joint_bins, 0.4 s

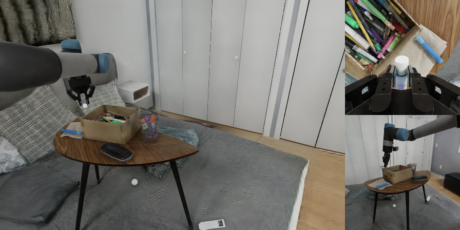R joints -177 -41 51 -112 -87 150, 845 195 165, 20 6 -98, -55 84 -6, 19. Camera -159 -383 566, 91 12 -40, 13 -99 -1

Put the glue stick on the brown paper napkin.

132 131 136 111 125 150 1
